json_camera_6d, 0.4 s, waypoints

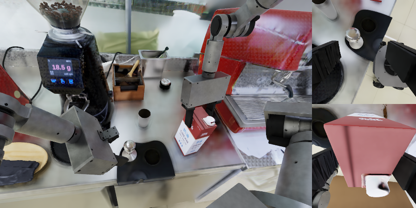R 150 55 526, -2 84 54, 91 -20 35, 72. L -116 134 435, 30 44 85, 54 65 -53, 71. Base. Head -30 48. Camera 574, 14 -69 -71
{"right": {"position": [0.150, 0.055, 0.526], "rotation": [-0.406, -0.499, 0.766, 0.914, -0.205, 0.351], "gripper": 0.072}, "left": {"position": [-0.116, 0.134, 0.435], "rotation": [0.784, -0.620, 0.043, 0.543, 0.650, -0.532], "gripper": 0.071}, "base": [0.000, 0.000, 0.000], "head": [-0.523, 0.837]}

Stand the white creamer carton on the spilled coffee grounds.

{"right": {"position": [0.148, 0.008, 0.498], "rotation": [-0.411, -0.503, 0.760, 0.911, -0.196, 0.364], "gripper": 0.072}, "left": {"position": [-0.116, 0.133, 0.435], "rotation": [0.783, -0.620, 0.043, 0.544, 0.649, -0.532], "gripper": 0.072}, "base": [0.000, 0.000, 0.000], "head": [-0.521, 0.837]}
